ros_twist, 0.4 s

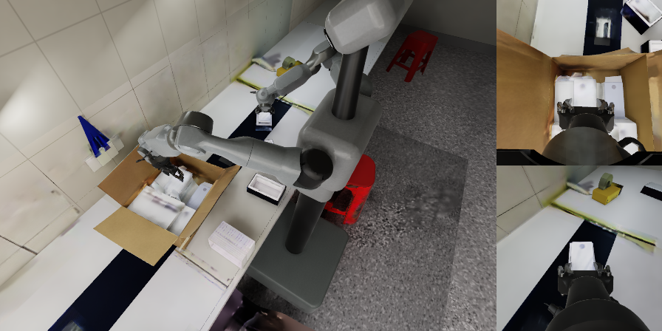R 497 -415 75, 27 -47 -84, -86 -50 1, 72. L 588 285 141, 1 -17 -99, -99 -11 1, 82. Camera -89 692 1163, 33 -51 -79, -84 -54 0

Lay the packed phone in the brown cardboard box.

right_twist: {linear: {x: 0.002, y: 0.001, z: 0.001}, angular: {x: 0.00, y: 0.00, z: 0.01}}
right_gripper: {position: 0.058}
left_twist: {linear: {x: 0.000, y: 0.000, z: 0.000}, angular: {x: 0.00, y: 0.00, z: 0.00}}
left_gripper: {position: 0.083}
